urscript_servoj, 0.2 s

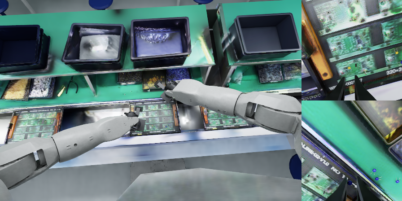R joints -43 -27 87 66 -61 -49 -13, 553 -91 49, 20 1 -98, 68 -72 14, 14. L joints 33 41 -87 -89 100 32 -42, 374 112 43, 7 -11 -99, -27 -96 8, 13. Torso joints -44. Base. Head -6 68. Camera 166 53 944, 38 -3 -92, -9 -100 0
servoj([-0.7474, -0.4672, 1.5155, 1.1599, -1.0647, -0.8630, -0.2298]) # right
rq_move(216) # right
servoj([0.5757, 0.7101, -1.5258, -1.5590, 1.7527, 0.5607, -0.7314]) # left
rq_move(217) # left
set_torso([-0.044])
set_base([0.000, 0.000, 0.0000])
set_head([-0.0985, 1.1848])

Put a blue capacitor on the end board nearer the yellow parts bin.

servoj([-0.6539, -0.4856, 1.4093, 1.2682, -1.1883, -0.9158, -0.4259]) # right
rq_move(255) # right
servoj([0.5919, 0.7609, -1.5199, -1.6136, 1.7381, 0.5607, -0.7325]) # left
rq_move(218) # left
set_base([0.000, 0.000, 0.0001])
